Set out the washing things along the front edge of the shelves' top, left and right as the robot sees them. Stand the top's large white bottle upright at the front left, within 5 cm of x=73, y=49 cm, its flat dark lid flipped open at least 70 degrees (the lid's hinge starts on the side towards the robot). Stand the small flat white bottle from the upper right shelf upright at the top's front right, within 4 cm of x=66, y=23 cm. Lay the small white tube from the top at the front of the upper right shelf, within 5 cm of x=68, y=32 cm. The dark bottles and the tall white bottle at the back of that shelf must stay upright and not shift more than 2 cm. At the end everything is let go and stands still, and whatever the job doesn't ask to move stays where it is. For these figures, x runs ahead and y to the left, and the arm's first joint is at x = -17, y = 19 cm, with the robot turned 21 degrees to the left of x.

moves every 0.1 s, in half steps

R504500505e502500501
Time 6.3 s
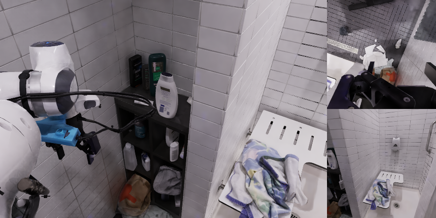C539 R439649371501599488403504522089e457564261

R513504523506502500500e508498506
R528508550514504498500e516498514
R550514584524504497500e526496526
R567520608532506495500e535496536
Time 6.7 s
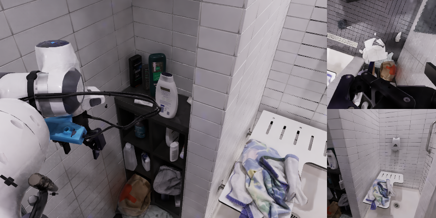C539 R444650378501600496403502524089e458564263

R579526628536508494500e540496547
R586528640540508493500e542496555
R588530648543506492500e540498562
R589530650547504491500e537500567
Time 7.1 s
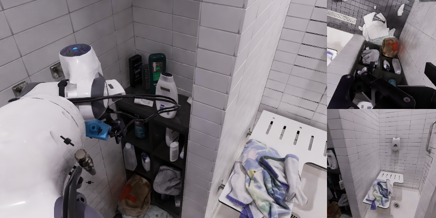C539 R457653399505598518404500526089e464563270

R586528646549502489500e531502568
R579524636549500489500e525504568
R569518624549496489500e518506566
R557512611546494487500e513506561
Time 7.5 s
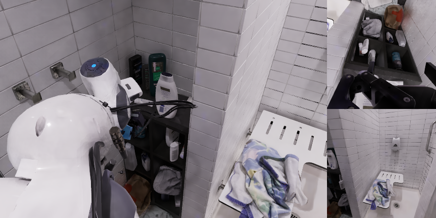C539 R470656420510590542403499525089e468564280

R547506595542490488500e507506556
R532500580539488489500e502506551
R522494565535488490500e498506544
R514492550531488492500e494506537
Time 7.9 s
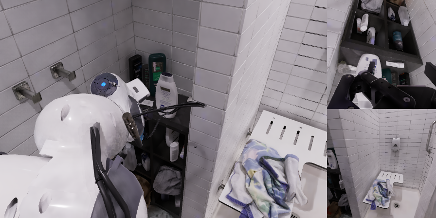C539 R476657430511581558402500520089e469565286

R508492537524490496500e493504529
R503494526516492498500e495504520
R500494516510496497500e495502514
R501496510505496496500
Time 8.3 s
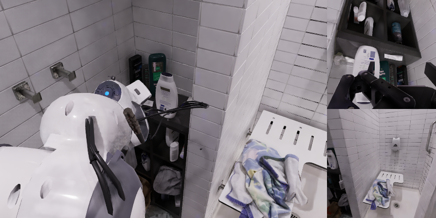C539 R477656434510575566401500515089e468565289

R502494506
R504496505
R504496505
R504496505
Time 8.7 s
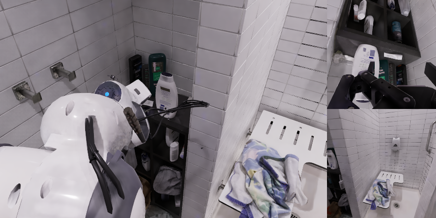C539 R477656435510574567401501514089e468565289

R501498504
hold
hold
hold
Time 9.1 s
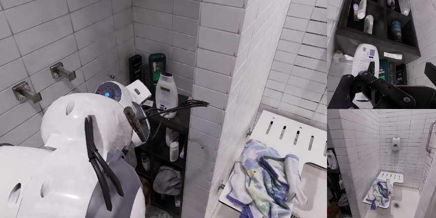C539 R477656435510574567401501514089e468565290

hold
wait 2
R500504515502510508500
R497510526504518515500
R495518541504528524500
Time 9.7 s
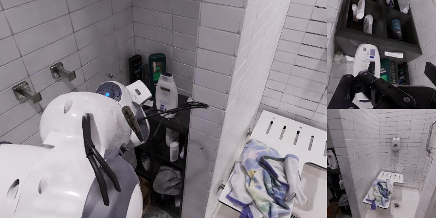C539 R477656436510573567402495520089e466565292

R492524554504536530500
R490528563505540532500
R490532569504540530500
R490534571504538530500
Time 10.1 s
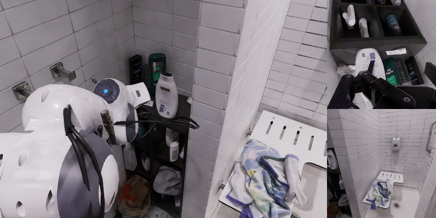C539 R474659444511573567411477539089e458568300

R497538573504540530500
R500540577505540532500
R499540581505542534500
R495542588505542534463
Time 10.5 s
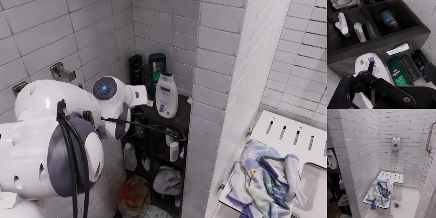C539 R473663455512573567425463554088e451573311

R493544595505540534463
R495540578504532528466
R494540576502532529477
R495540574501536533487
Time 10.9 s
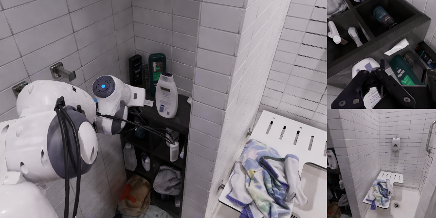C539 R472668465514572568439453563056e447579320

R492536577502540539500
R490536577503542541500
R492538575503542541500
R492538571503542541500
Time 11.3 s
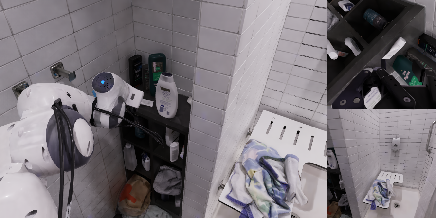C539 R470672475515573567462442572052e442587328

R499528550502530531500
R502524545502528529500
R502522539500528529500
R504520536500528529500
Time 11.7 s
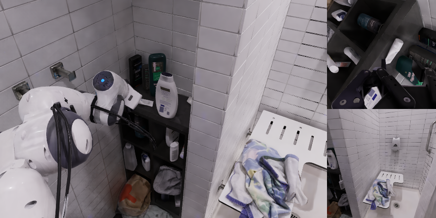C539 R469675483516573567483435574052e440594334

R504516528500520521500
R503516524499518519500
R501516520499516519500
R501516518497516519500
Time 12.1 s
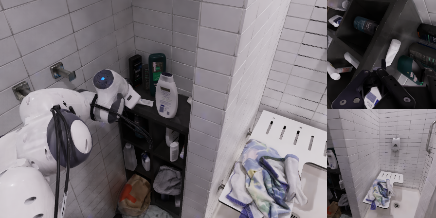C539 R469677486516573567494433574052e438598337

R501516518497516519500
R501516518499516519500
R501514518499516519500
R501514512498512515500
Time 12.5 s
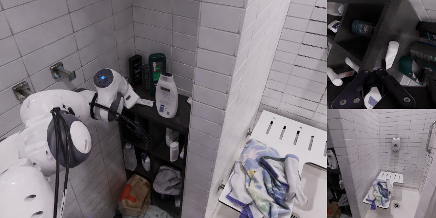C539 R468678489517573566503432574052e438601339

R504512505497508513500
R504510501496504509500
R504508499496504509500
R505506496496504509500
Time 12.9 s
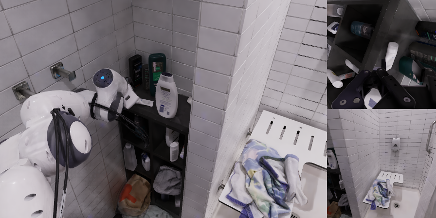C539 R468678490517573566505432573052e437602339

R505506496496504509500
R505506496496502507500
R504504499
hold
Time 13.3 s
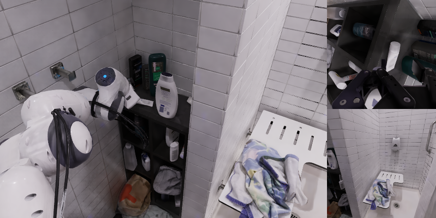C539 R469679489515575565509434574052e438602340

hold
hold
hold
hold
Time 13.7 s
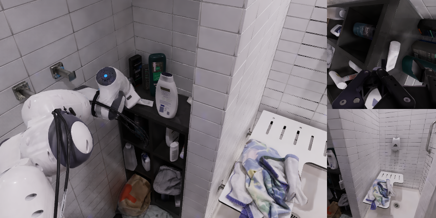C539 R469679489515575565509434574052e438602340

hold
hold
hold
hold
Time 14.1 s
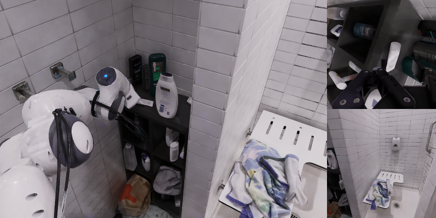C539 R469679490515575565508434575052e438603340

hold
R501512520496500493500
R505526540491498488500
R508538558486498481500
R515546570485498477500
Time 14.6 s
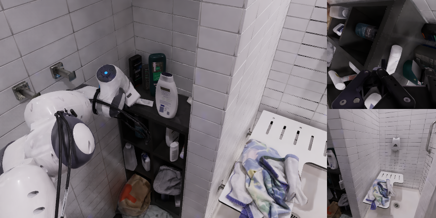C539 R468681492515577562505437578052e438606342

R518544566490502480500
R517538555496504485500
R517532545499504490500
R514524538502506491500
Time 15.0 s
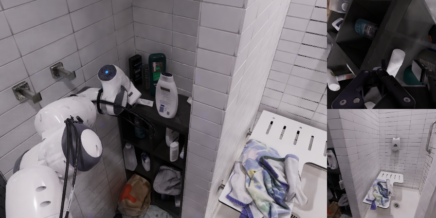C539 R469689500518579558499441581052e440619348

R515520531502506493500
R514518529500506494500
R514518527501506496500
R514518527501506496500
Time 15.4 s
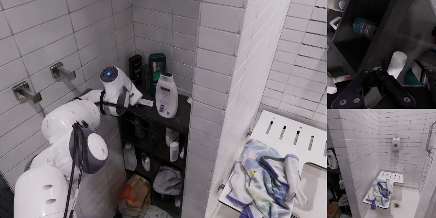C539 R471693503519579558499441581052e443625351

R510512522501506496500
R506506515501506496500
R500500500500500500500
hold
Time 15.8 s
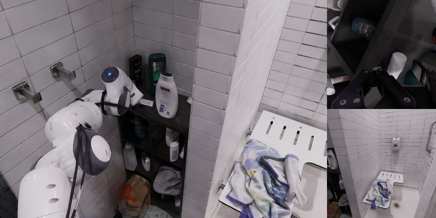C539 R471693504519579558499441581053e444627352

hold
hold
R502502499500500500488
R502504501500500500488
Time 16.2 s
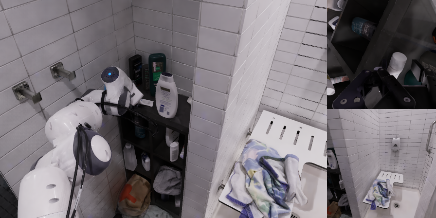C539 R471694504519579558499441581045e444627352

R503508503500500500487
R502508506
R500506506
R500504506
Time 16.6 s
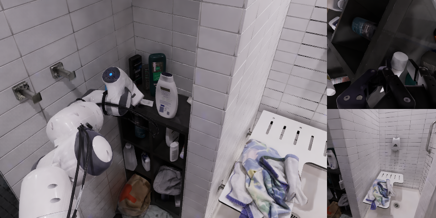C539 R472694505519579558499441581036e444628352

R499504504499500498464
R499504504499500498464
R499504504499500498467
R499504502499500498474
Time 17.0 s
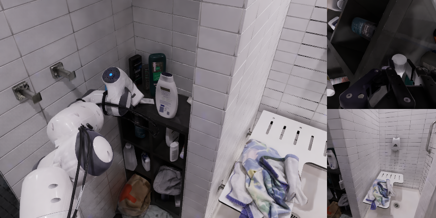C539 R471694505519579559499441580027e445628352

R501504502499500498474
R500504500499500498474
hold
R501504498
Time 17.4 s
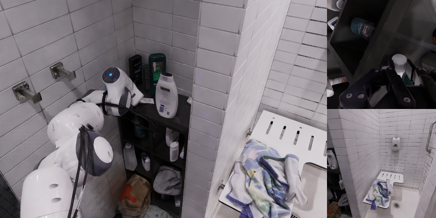C539 R471694505519579559499440580027e445629352

R501504498
R501502498
R501494498
R501486498
R501472498
R501460498
R501460498
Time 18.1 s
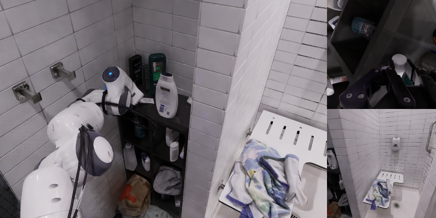C539 R471694505519579558498441581027e445629352

R501462498
R499466498
R499470496
R499470496
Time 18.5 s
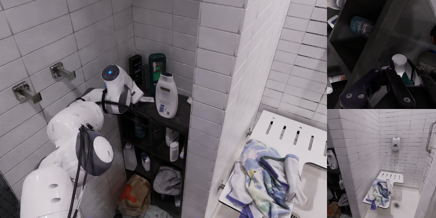C539 R471692506519579558497441581027e445628352

R499474496
R500482494
R500494494
R502502493
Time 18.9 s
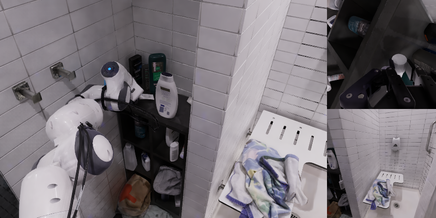C539 R471688506519579559498441580027e445626352

R500506494
R501506496
hold
hold
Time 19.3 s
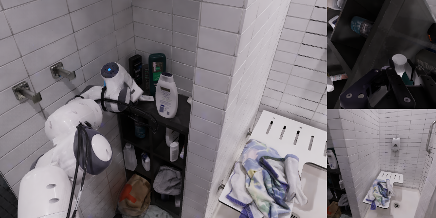C539 R471690505519579558499441581027e444626351

R501496504
R501496504
R501498504
hold
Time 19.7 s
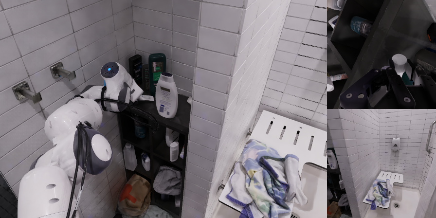C539 R471689505519579558499441581027e444626351

hold
hold
hold
hold
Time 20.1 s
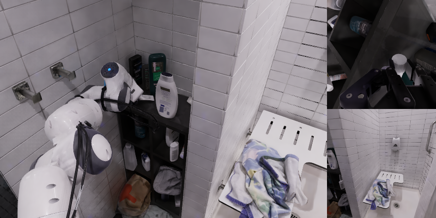C539 R471689505519579558499441581027e444625351

R495500472
R488498443
R484498436
R479494415
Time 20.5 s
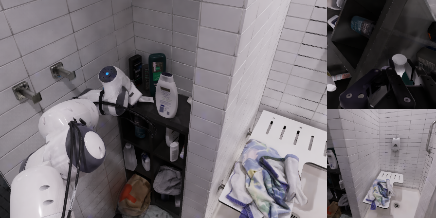C539 R470689501520577560499439579027e440620349

R479490400
R481490387494496502490
R485492400494496502490
R488502397494494502490
